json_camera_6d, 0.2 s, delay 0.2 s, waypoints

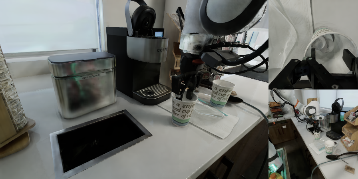R 177 33 492, -3 91 42, -82 22 -53, 55. Camera 334, 3 -91 -42
{"arm": {"position": [0.177, 0.033, 0.492], "rotation": [0.571, 0.361, -0.738, -0.821, 0.219, -0.528], "gripper": 0.055}}

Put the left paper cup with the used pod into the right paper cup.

{"arm": {"position": [0.179, 0.009, 0.479], "rotation": [0.568, 0.357, -0.742, -0.823, 0.224, -0.522], "gripper": 0.055}}
